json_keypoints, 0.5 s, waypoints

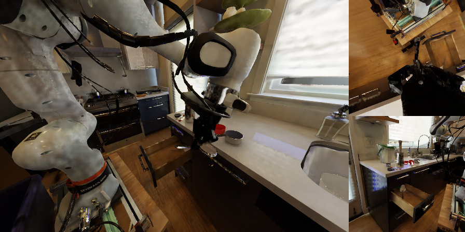R 303 -315 128, -30 22 -93, 57 82 1, 9. Camera 54 -466 379, 64 65 -41, 69 -72 -7
{"arm": {"points": [338.5, -341.6, 239.5, 294.5, -327.4, 127.7, 311.3, -303.2, 128.1]}}

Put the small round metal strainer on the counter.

{"arm": {"points": [509.6, -457.1, 231.3, 490.3, -458.8, 112.5, 497.4, -440.2, 112.7]}}
